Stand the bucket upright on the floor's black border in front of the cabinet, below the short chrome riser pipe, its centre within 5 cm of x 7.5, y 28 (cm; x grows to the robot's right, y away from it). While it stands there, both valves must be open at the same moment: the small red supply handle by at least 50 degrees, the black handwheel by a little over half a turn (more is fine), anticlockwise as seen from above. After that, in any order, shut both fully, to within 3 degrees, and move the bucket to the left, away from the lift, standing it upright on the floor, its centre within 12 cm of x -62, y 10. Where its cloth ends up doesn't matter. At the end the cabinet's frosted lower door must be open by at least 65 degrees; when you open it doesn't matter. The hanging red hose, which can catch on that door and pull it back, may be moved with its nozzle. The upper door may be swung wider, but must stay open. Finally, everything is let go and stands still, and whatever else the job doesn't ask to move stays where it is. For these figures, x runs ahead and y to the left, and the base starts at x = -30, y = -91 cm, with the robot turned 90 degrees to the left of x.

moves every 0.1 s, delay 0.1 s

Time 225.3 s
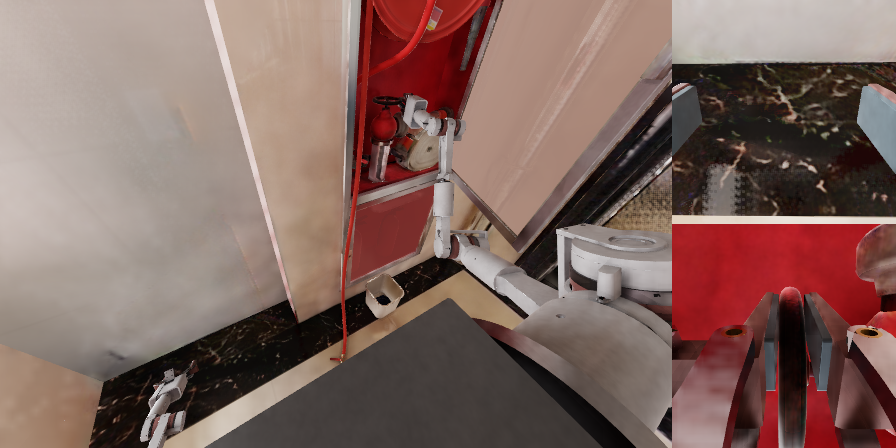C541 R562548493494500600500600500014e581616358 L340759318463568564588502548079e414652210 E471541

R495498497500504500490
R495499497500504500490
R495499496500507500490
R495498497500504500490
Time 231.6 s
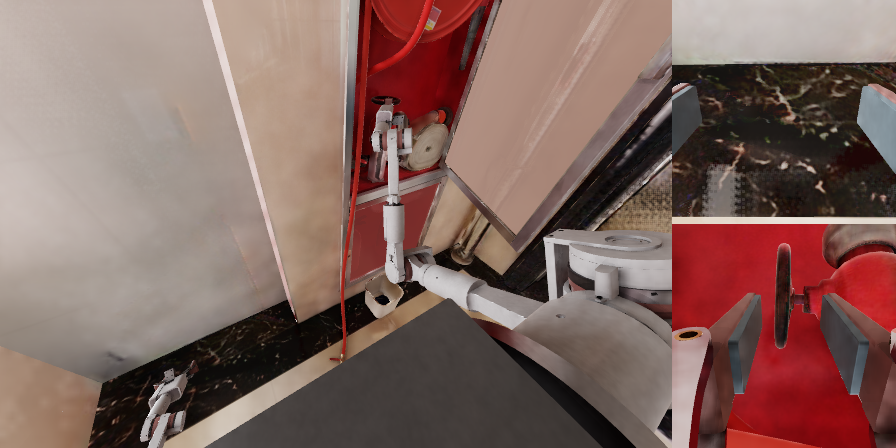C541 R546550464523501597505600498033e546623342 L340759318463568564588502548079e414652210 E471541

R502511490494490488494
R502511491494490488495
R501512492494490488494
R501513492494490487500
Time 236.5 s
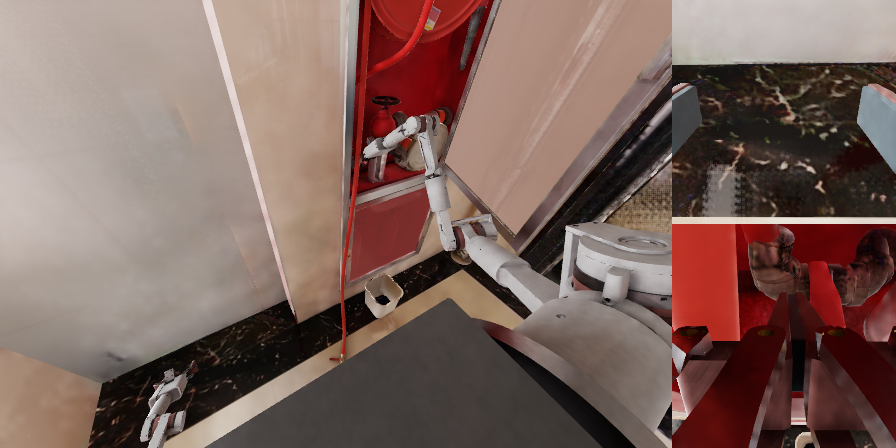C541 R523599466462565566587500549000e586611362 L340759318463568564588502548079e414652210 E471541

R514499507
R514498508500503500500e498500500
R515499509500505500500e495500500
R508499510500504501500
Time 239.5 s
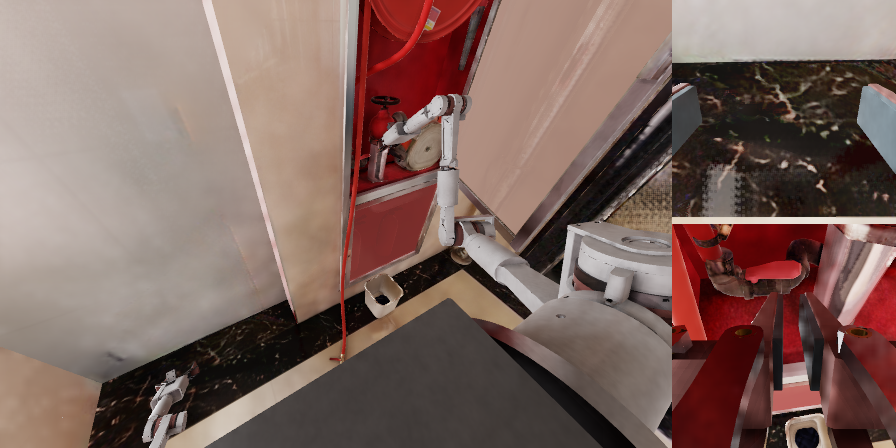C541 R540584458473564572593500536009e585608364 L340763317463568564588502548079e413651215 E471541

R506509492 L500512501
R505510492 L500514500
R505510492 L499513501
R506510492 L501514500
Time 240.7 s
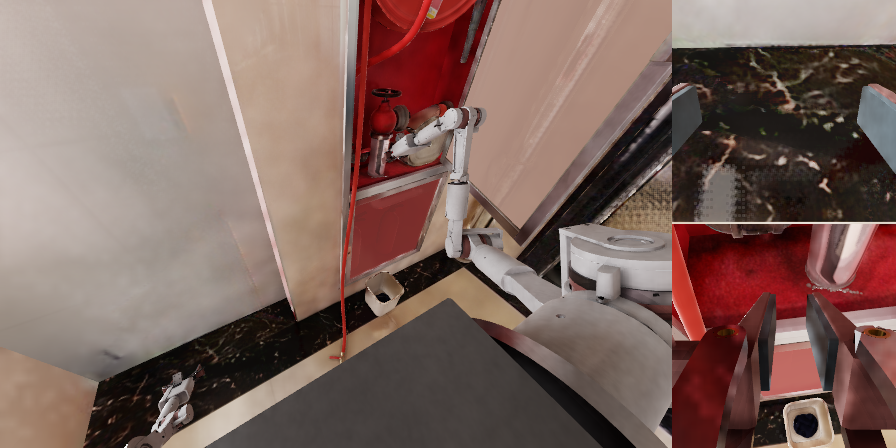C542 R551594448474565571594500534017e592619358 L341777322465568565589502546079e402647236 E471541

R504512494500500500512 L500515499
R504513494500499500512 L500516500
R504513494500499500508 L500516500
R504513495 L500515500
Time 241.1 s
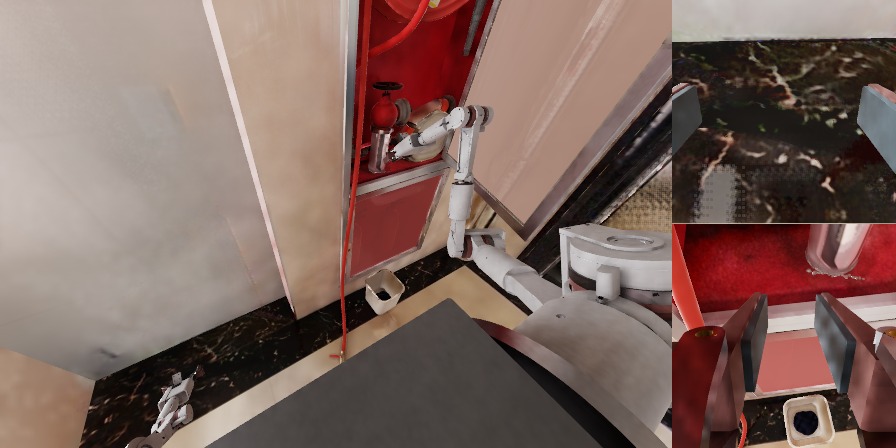C541 R550591446473565571593500536028e592618360 L340775321464568564588502547079e402646235 E471541

R504513495 L500515500
R504514494 L500516500
R504514494499500500500 L500516500
R504513495 L500515500
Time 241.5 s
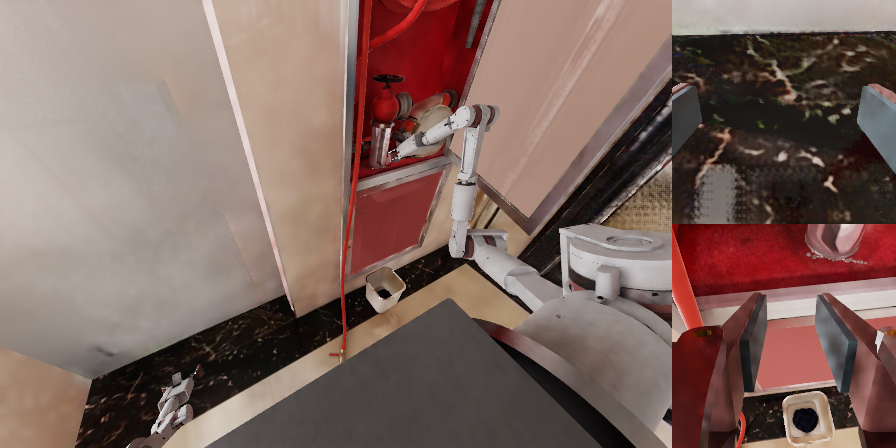C542 R553593444473566570593500536028e594620360 L340778323464568564588502547079e402648237 E471541

R503513496500500500511 L500515500
R503513496500500500511 L500516500
R503513496499500500508 L500516500
R502513497 L500516500
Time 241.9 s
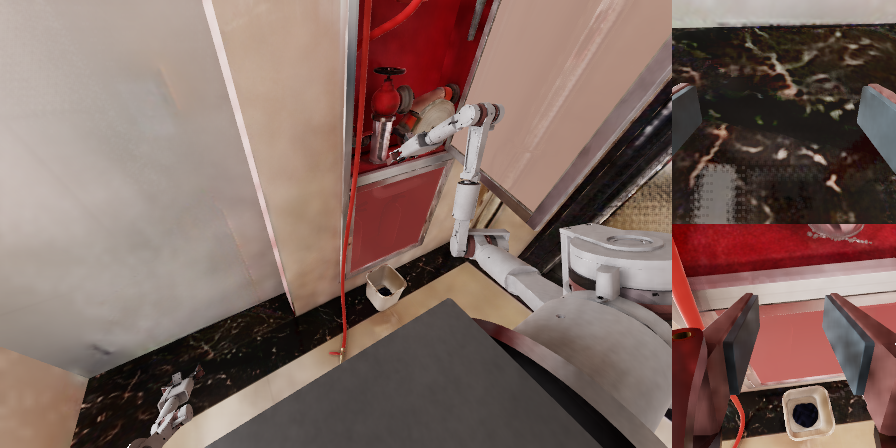C542 R555596436473567570593500536037e595623354 L341781317464568564588502547079e404652231 E471541

R502513497 L500515499
R503513496 L500515499
R503513496 L500515500
R502513497 L500516500
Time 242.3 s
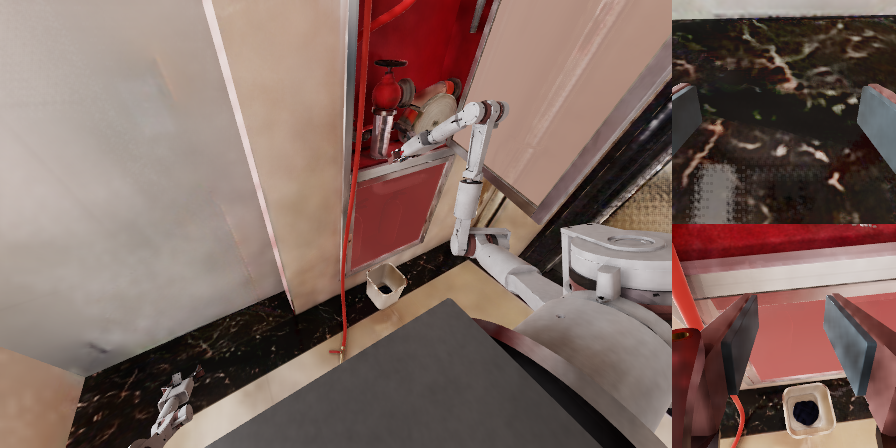C542 R555590438473567570593500536038e594617357 L340776321465568565589502546079e401647234 E471541

R502514497499499499511 L500516500
R502515497499499499511 L500516500
R502514498500500500507 L500516500
R502515498 L500516500
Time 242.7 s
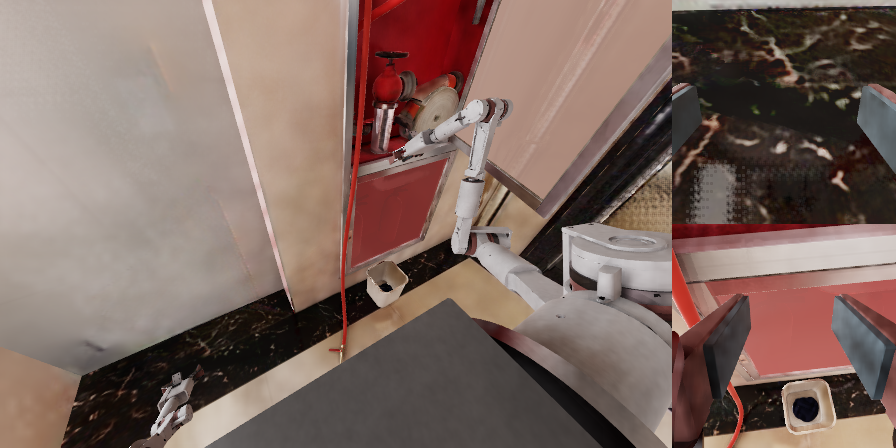C541 R557585433473568569593500536047e596613355 L341773319465568565589502546079e402643232 E471541

R502515497 L500515500
R503515497 L500515500
R503514497 L500515500
R502514497 L501516500
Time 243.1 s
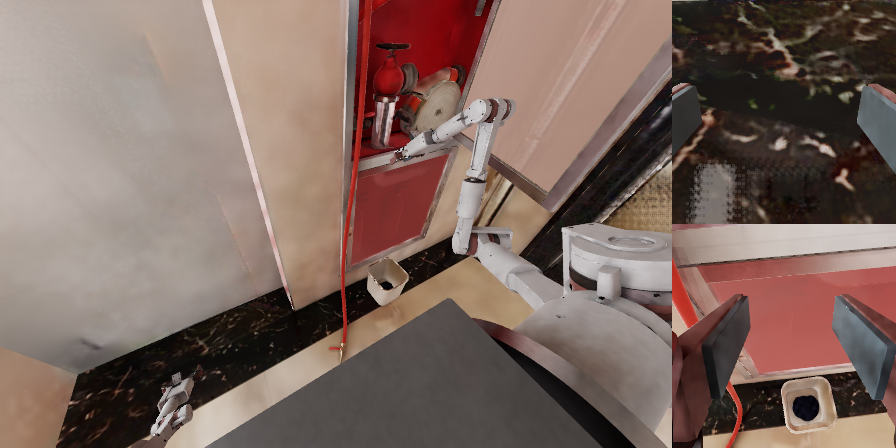C542 R555588436472567569593500537047e595616359 L339775319464568564588502547079e402646233 E471541

R502515498499499500511 L500516500
R502515498499499500511 L500516499
R502514497500500500508 L500515500
R502514497 L500515500
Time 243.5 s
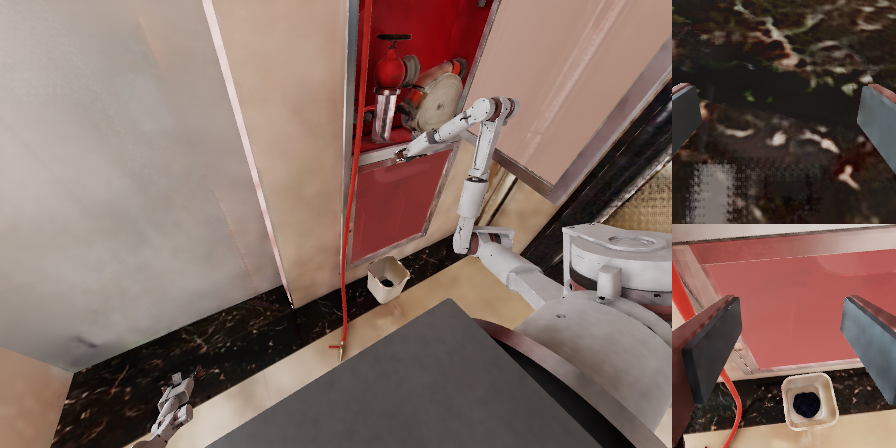C542 R558591435473568568593500536057e595619359 L339779324465568565589502546079e400650236 E471541

R502515498 L500516500
R502515497 L500516500
R502515497499500499500 L500515500
R502514498 L500514500
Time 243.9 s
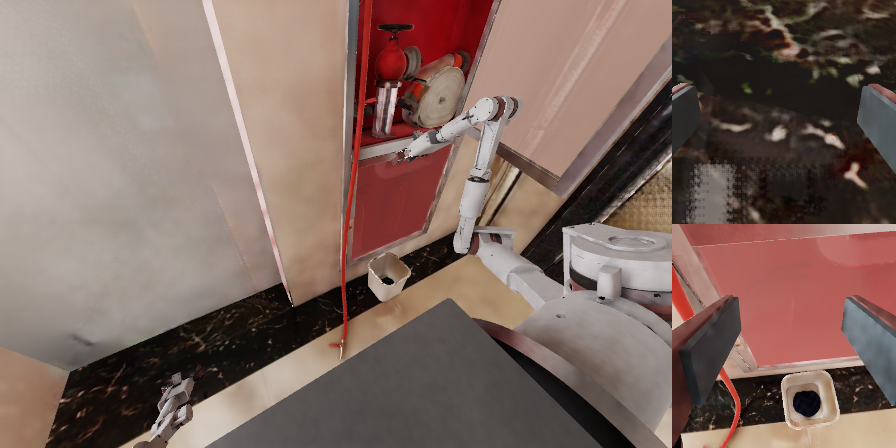C542 R559590433473568568593500537057e598618358 L341779320464568564588502547079e404649233 E471541

R501508499 L500510500
R501508499500499500511 L500504500
R502509498500499500511
R502511497499500500508
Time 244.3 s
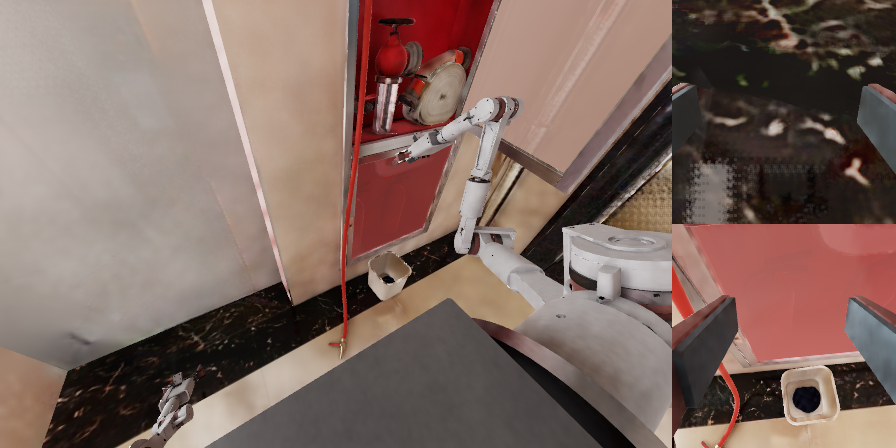C541 R562591431472569567592500538063e601618357 L344778318464568564588502547079e406648232 E471541

R501510498
R501508499
R502507499
R501507498
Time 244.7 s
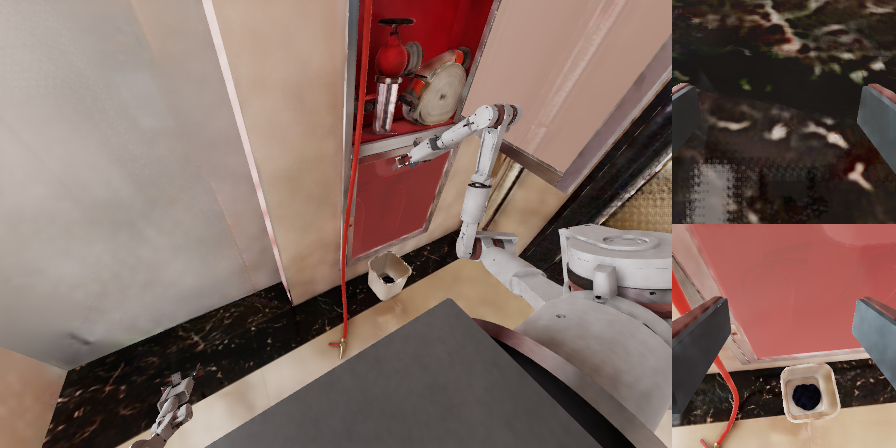C541 R563594430472570566592500538067e602620355 L344777318464567564588502547079e406648232 E471541

R501507498
R501506499
R501505499
R500505499
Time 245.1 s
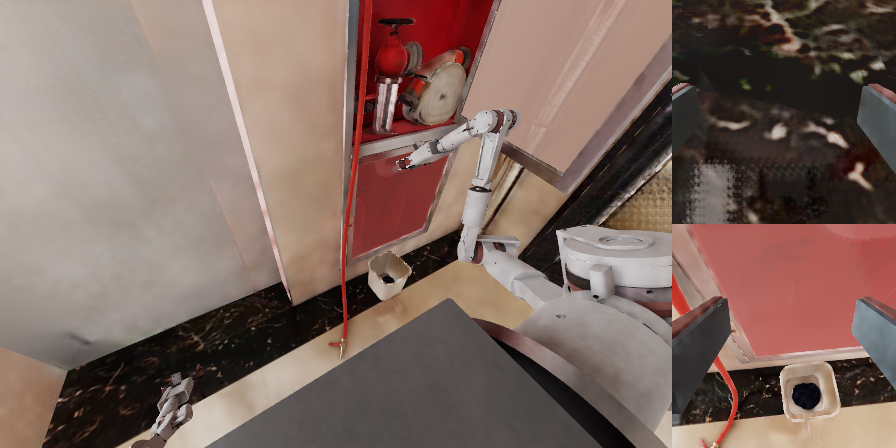C541 R564597429472570566592500538067e603622353 L344777318464567564588502547079e406648232 E471541

R500505499
R501505499
R501505499
R501505499
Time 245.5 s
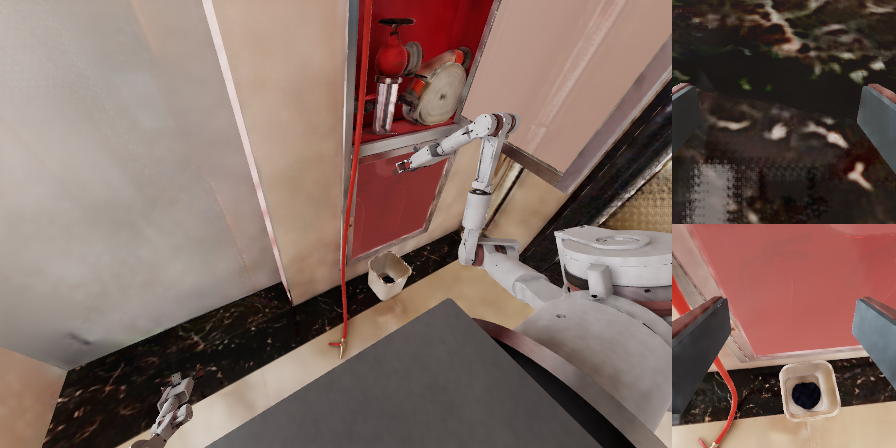C541 R564598429472570566592500538067e604624351 L344777318464567564588502547079e406648232 E471541

R500505499
R500505499
R501505499
R501505499
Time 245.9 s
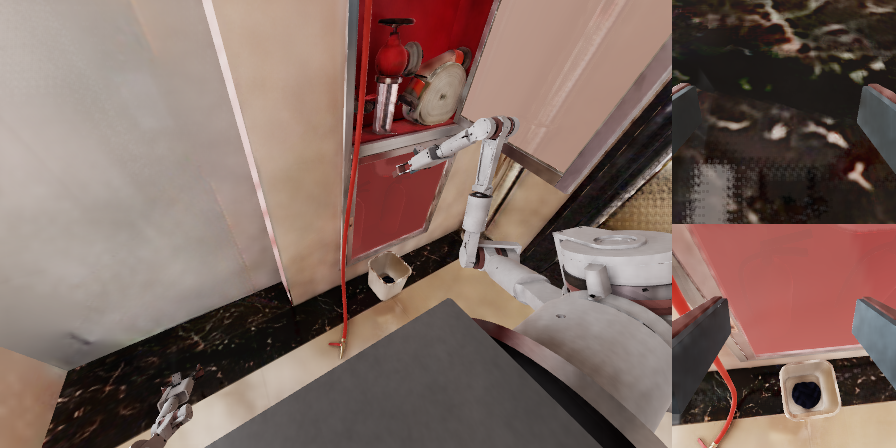C541 R564600429472570566592500538067e604625350 L344777318464567564588502547079e406648232 E471541

R500503500
hold
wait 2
R499504502499499500500e500501500
R496514506499498499500e500505496
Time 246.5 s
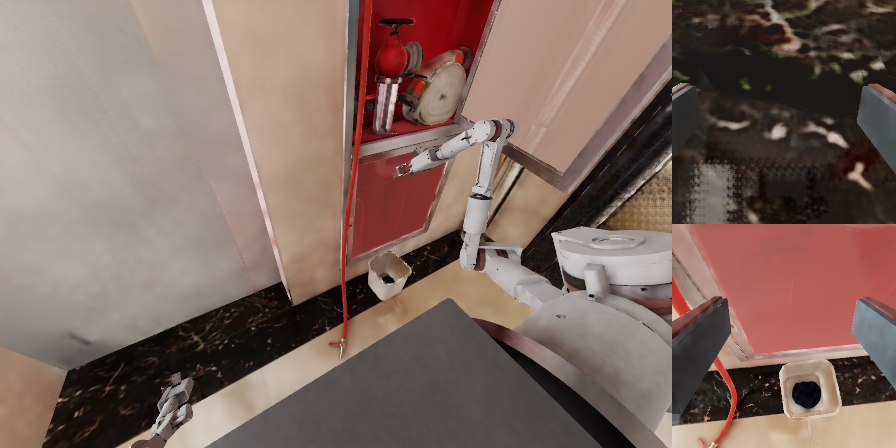C541 R564601429472570566592500538067e605626349 L344777318464567564588502547079e406648232 E471541

R491527512498496499500e501512489
R488542517497495500500e502517484
R487557519496495500500e503522477
R486571518496494499500e503524473
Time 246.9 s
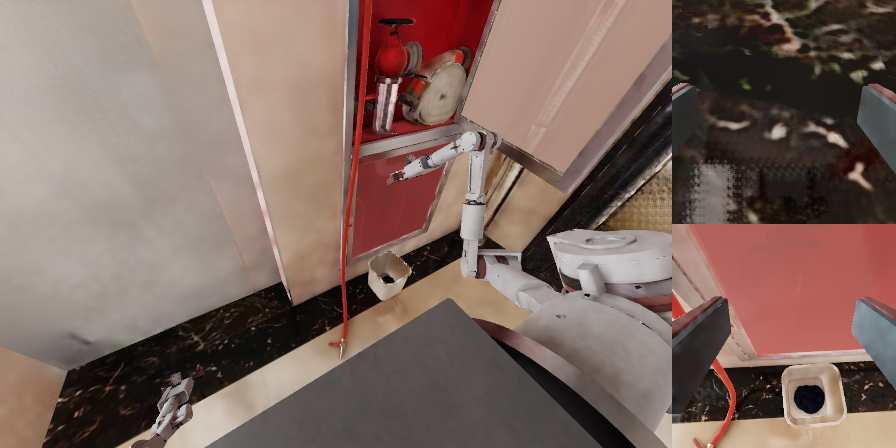C541 R560614435469571563590501544067e605631344 L344777318464567564588502547079e406648232 E471541

R488586515495495499500e504526468
R492597509494496499500e506526464
R496605503494496499500e507525461
R502614494494497498500e507524458
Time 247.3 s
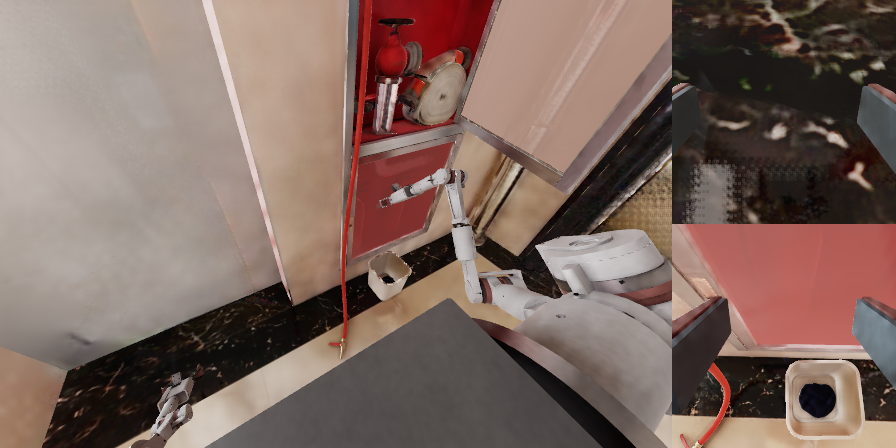C541 R556651442465575556586503550067e607642330 L344777318464567564588502547079e406648232 E471541

R508615485495499497500e508521457
R514614476495500497500e509518457
R519610467494500497500e508515459
R523600463495500496500e507512463
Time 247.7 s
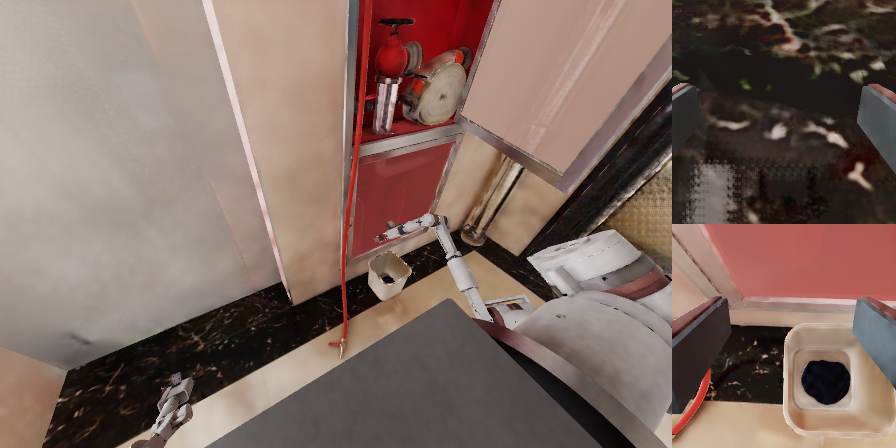C541 R561704434467580550586503552067e611650310 L344777318464567564588502547079e406648232 E471541

R523587461495501495500e507509467
R521570464496501496500e506506473
R517552470497500497500e505504479
R510529481e503503487
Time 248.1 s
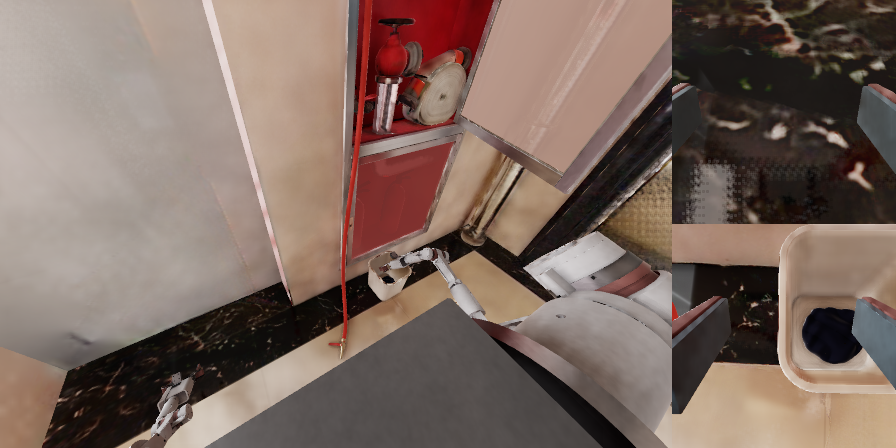C541 R569733420472584546586501551067e613653299 L344777318464567564588502547079e406648232 E471541

R504511492e501501495
R501503499
hold
hold
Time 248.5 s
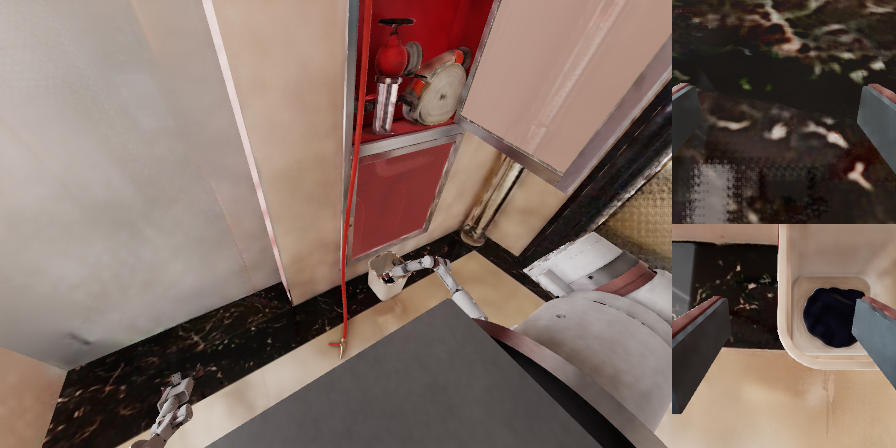C541 R571738417473585545586500551067e613654297 L344777318464567564588502547079e406648232 E471541

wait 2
R495513506500500500496
R491526513
R492519509
R491518509500501500494
R489526514500501499495
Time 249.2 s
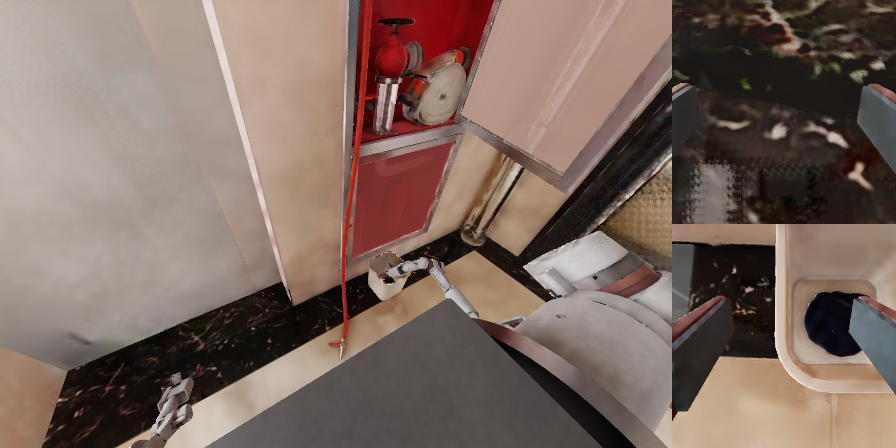C541 R568745421473585546586500550064e608654302 L344777318464567564588502547079e406648232 E471541

R492520509
R493518508500501500495
R491523512500501500495
R491524511499500501493
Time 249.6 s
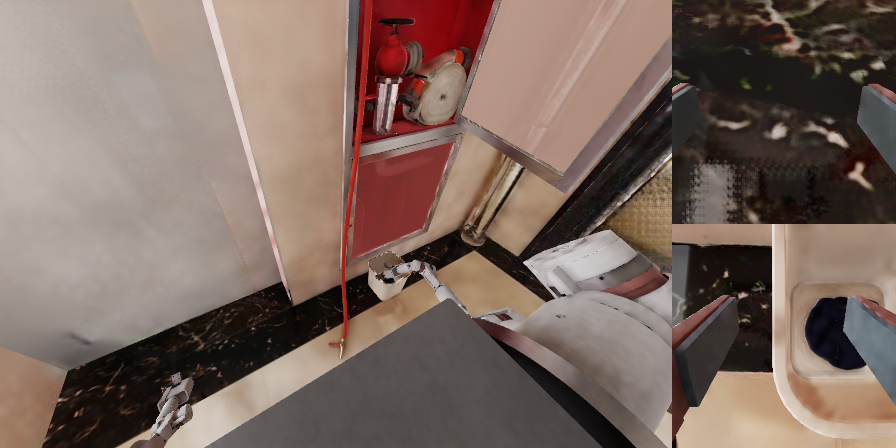C541 R565755426475585546587499550058e602653309 L344777318464567564588502547079e406648232 E471541

R493521511
R493519511500500500494
R493520510
R495511506500500500460
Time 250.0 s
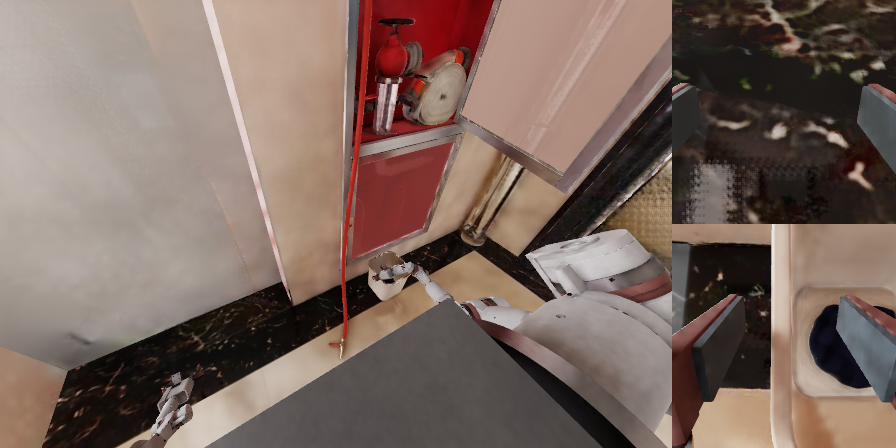C541 R562764431474585546586499550051e595650318 L344777318464567564588502547079e406648232 E471541

R498504500499501500460
R500500500500501500461
R500500500500500500480
hold
